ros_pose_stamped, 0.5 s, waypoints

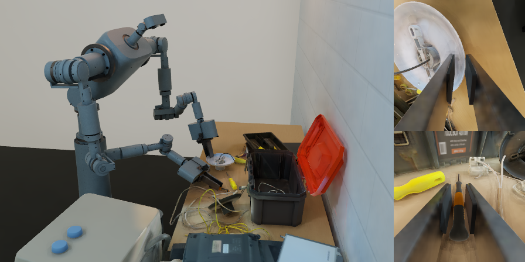R 531 -109 21, 92 -17 -36, -18 -98 1, 18. L 414 126 57, 32 -10 -94, -89 31 -33, 14. Camera 996 -1680 878, -32 88 -34, 94 34 0
right_pose: {position: {x: 0.5308, y: -0.1091, z: 0.0208}, orientation: {x: 0.822, y: -0.073, z: 0.563, w: 0.054}}
right_gripper: {position: 0.0185}
left_pose: {position: {x: 0.4141, y: 0.1263, z: 0.0567}, orientation: {x: -0.572, y: 0.803, z: -0.134, w: 0.101}}
left_gripper: {position: 0.0139}

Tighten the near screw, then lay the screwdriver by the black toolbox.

right_pose: {position: {x: 0.5290, y: -0.1065, z: 0.0745}, orientation: {x: 0.823, y: -0.076, z: 0.561, w: 0.052}}
right_gripper: {position: 0.0302}
left_pose: {position: {x: 0.4101, y: 0.1273, z: 0.0656}, orientation: {x: -0.571, y: 0.804, z: -0.131, w: 0.099}}
left_gripper: {position: 0.0193}
